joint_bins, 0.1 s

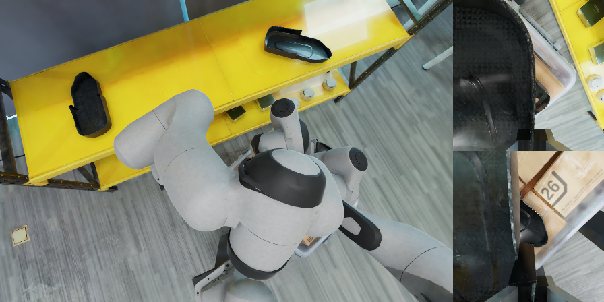R joints -25 56 49 -129 -48 145 137, 366 43 50, -31 16 -94, -52 -85 3, 2. L joints -77 53 50 -143 -124 141 -30, 406 179 40, 28 -15 -95, 47 88 0, 2. Camera 70 33 906, 9 21 -97, 92 -38 0

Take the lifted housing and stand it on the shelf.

129 127 128 128 128 127 129 98 128 128 128 128 128 128 128 0
